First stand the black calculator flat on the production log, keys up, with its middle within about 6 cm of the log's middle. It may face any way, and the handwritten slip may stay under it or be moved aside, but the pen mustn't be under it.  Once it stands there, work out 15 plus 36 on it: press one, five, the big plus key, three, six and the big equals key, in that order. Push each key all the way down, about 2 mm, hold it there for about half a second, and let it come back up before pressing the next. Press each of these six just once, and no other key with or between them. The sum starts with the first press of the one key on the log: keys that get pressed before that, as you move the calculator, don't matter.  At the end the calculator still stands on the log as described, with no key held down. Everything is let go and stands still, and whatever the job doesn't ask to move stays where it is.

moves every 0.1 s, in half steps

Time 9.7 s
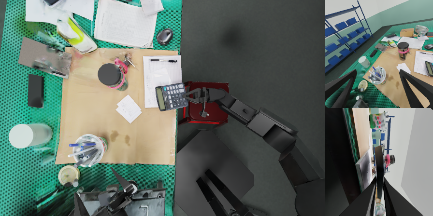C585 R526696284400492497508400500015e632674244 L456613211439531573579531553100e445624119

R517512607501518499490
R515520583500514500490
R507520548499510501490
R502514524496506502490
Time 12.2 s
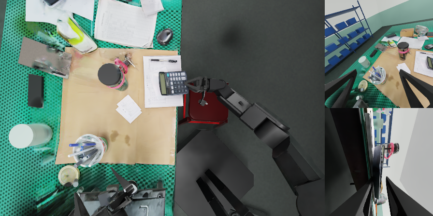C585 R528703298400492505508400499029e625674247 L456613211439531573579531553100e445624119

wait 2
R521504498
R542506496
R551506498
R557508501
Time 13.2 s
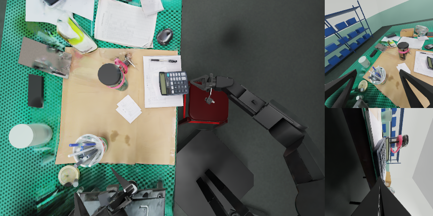C585 R535704300402514511488402513000e637668249 L456613211439531573579531553100e445624119

R440488479491496483500
R443478488494498486500
R462478494498498493500
R476480488500496500500
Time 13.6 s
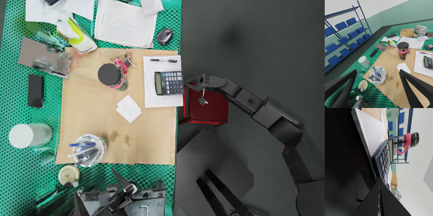C585 R528703299404524511478404518000e635666252 L456613211439531573579531553100e445624119

R494476495485508478500
R501460493472516460500
R487420485469522466500
R470410485465534470500
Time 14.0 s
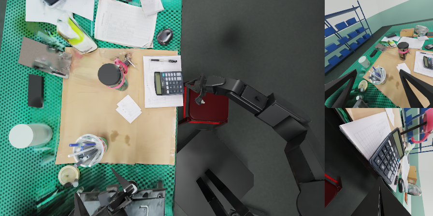C585 R530702297419556518458424550000e633664254 L456613211439531573579531553100e445624119

R445426462460542479500
R425444446453548486500
R423458441453544492500
R438460461462542491500
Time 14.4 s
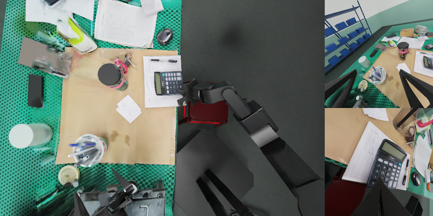C585 R519693287438576521471453583000e614676246 L456613211439531573579531553100e445624119

R473490491479524496500
R493520504493506504500
R522538512
R524536509500502494500
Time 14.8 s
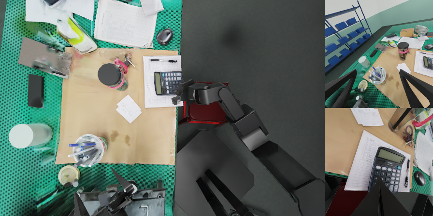C585 R515693287437575520477457587000e606680242 L456613211439531573579531553100e445624119

R521530506500502494500
R517522505500502494500
R513516504500500494500
R514516502500500494500
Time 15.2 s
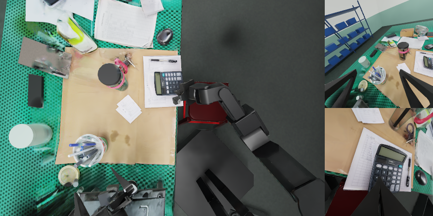C585 R516694287437575520478457588000e607680242 L456613211439531573579531553100e445624119

R513514504
R513514504
R510512501
R507510498
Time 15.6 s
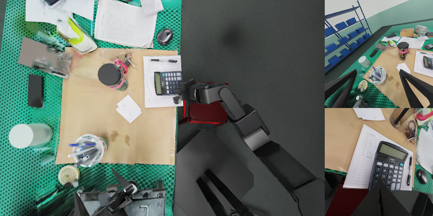C585 R517695287438576520477458588000e608680242 L456613211439531573579531553100e445624119

R503506500
hold
hold
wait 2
R509532503493504493500
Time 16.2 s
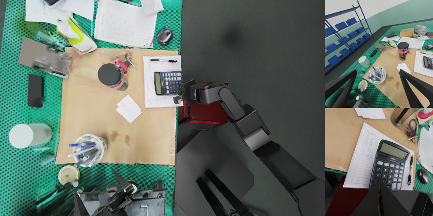C585 R518696287439577520477458588000e609680242 L456613211439531573579531553100e445624119

R520566505483506486500
R514554502486504489500
R507524501494502495500
R507524501494502495500
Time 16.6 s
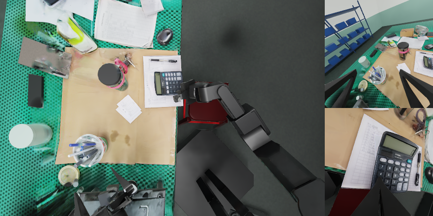C585 R519701288441579517477463590000e609680242 L456613211439531573579531553100e445624119

R506524500494502495500
R507524498496502496500
R507524498496502496500
R497484494507498501500
R487446490516494509500
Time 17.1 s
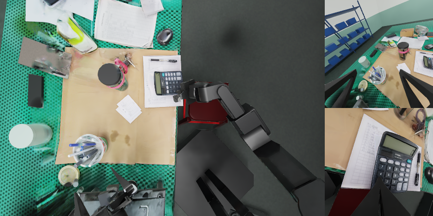C585 R519700288441578518477462589000e608679243 L456613211439531573579531553100e445624119

R470438502513496510500
R458444521506500508500
R457476528496502504500
R461496529489502500500
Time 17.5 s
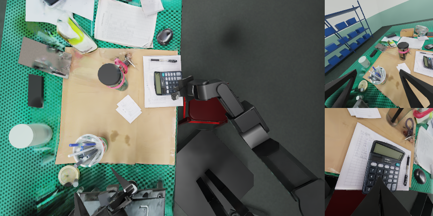C585 R515695292440577521478459588000e606677245 L456613211439531573579531553100e445624119

R475508509489500500500
R479500496494500503500
R478488491
R478488488499498504500
R478488488497498506500
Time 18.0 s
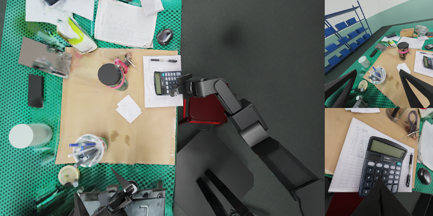C585 R515697293442579519478462590000e604676247 L456613211439531573579531553100e445624119

R478486488499498507500
R484488493
R492490500
R496492502
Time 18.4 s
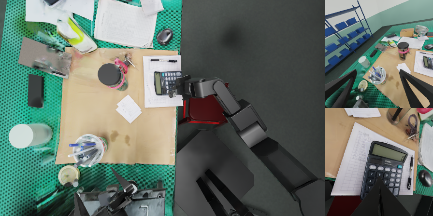C585 R513697292440578518478463590000e603677246 L456613211439531573579531553100e445624119

R496492502
R497494500
R497496500
R497496500
R499496501
hold
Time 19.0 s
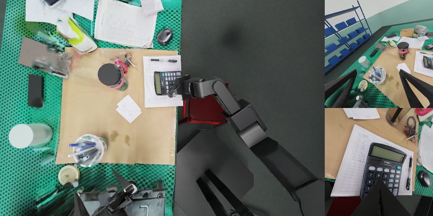C585 R513696292440578518478462590000e603676246 L456613211439531573579531553100e445624119

hold
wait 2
R511534500491502492500
R520566499483504486500
R520564497483504489500
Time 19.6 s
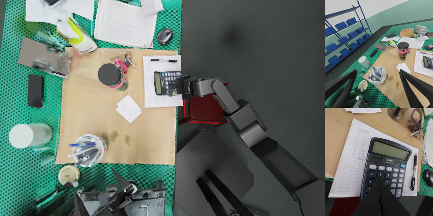C585 R513700293442580516479466592000e603676247 L456613211439531573579531553100e445624119

R515544492490502493500
R515536492493500493500
R514530494494500495500
R514530494496502493500
R514532494496502493500
R497484494506496503500
R484438496517494511500
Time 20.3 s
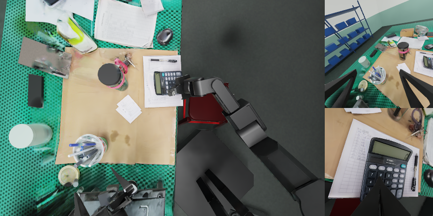C585 R513698293441579516479465591000e602676247 L456613211439531573579531553100e445624119

R500440533514502508500
R525470567504510498500
R544514582494516489500
R558542582485520486500
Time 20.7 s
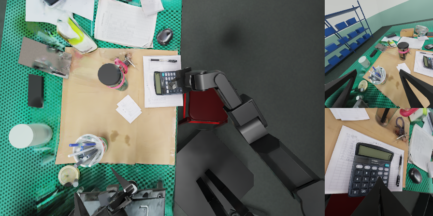C585 R514692302441578521483462591000e602673251 L456613211439531573579531553100e445624119

R547546547487512488500
R529530519493506493500
R517510511
R516508509
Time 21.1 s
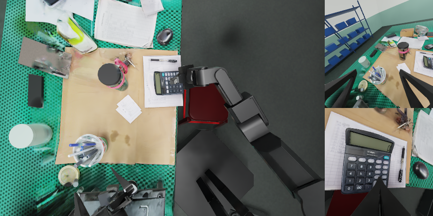C585 R516696304444580520485466593000e603671253 L456613211439531573579531553100e445624119

R516508509
R516508509
R516508509
R511508505
R504506501
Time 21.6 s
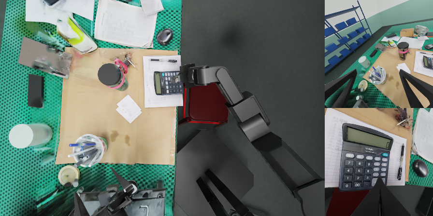C585 R518696306445581520485466593000e603671253 L456613211439531573579531553100e445624119

R503504500
hold
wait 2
R516540498488504492500
R528578496478506485500
